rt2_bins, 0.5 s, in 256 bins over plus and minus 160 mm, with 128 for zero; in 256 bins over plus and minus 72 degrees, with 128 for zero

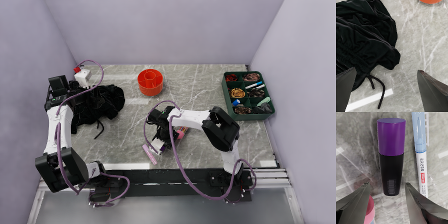R 200 -9 24, -19 8 -98, 46 89 -2, 51. L 332 335 217, 73 -33 -60, -32 -94 12, 86. Camera -175 11 956, 50 -2 -86, -1 -100 2

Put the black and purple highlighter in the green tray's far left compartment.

0 129 128 126 128 128 128 101 128 128 128 128 128 128 0
